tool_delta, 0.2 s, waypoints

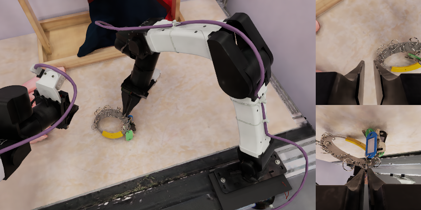R -95 630 364, -30 89 -34, 89 13 -43, 6. L -246 589 357, 34 44 83, 93 -1 -37, 16. Camera 724, -1 85 52, 100 1 0

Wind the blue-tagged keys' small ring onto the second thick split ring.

R515497505504528499494 L480498498502467491500
